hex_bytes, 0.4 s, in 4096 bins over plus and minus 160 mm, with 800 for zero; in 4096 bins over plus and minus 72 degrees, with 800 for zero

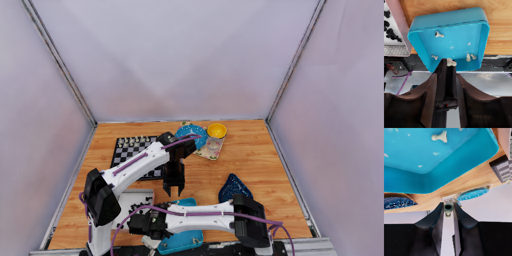R -61 764 256, 2 89 45, -83 -24 51, 15. L -61 712 299, 0 100 -9, 100 0 4, 30. Camera 886, 1 74 67, 100 -1 0

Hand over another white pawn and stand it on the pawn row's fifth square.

81E8267887F6827551E6080B7F97FF7FC802800A81
